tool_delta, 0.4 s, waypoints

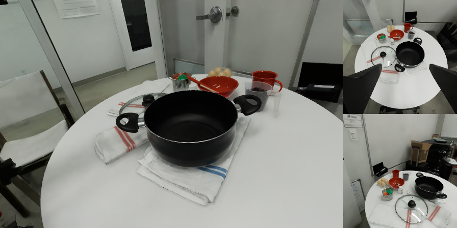R -216 -77 277, 58 66 47, 64 -1 -77, 86. Camera 351, -6 55 83, 99 11 0

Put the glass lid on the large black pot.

R533459626504495497500
